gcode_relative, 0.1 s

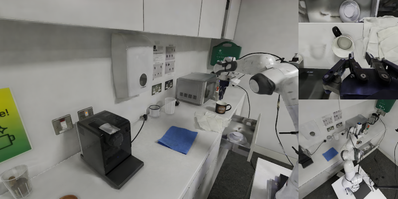R 514 -491 153, 3 0 -100, -3 100 0, 40. Camera 226 789 590, 61 -71 -36, -76 -65 0

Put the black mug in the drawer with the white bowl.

G91 G1 X0.7 Y-0.5 Z0.1 A0.0 B0.0 C0.0 S39.4
